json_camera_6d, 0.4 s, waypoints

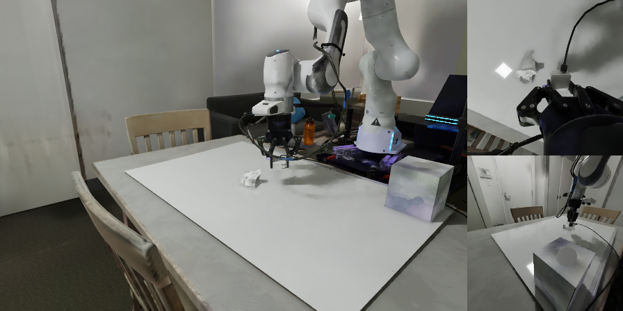R 147 29 972, 5 96 28, 100 -2 -9, 46. Camera 421, 0 -95 -32
{"arm": {"position": [0.147, 0.029, 0.972], "rotation": [0.076, -0.282, 0.956, 0.996, -0.024, -0.086], "gripper": 0.046}}

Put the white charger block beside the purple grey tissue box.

{"arm": {"position": [0.237, 0.057, 0.890], "rotation": [-0.705, -0.092, 0.703, 0.701, -0.238, 0.672], "gripper": 0.006}}
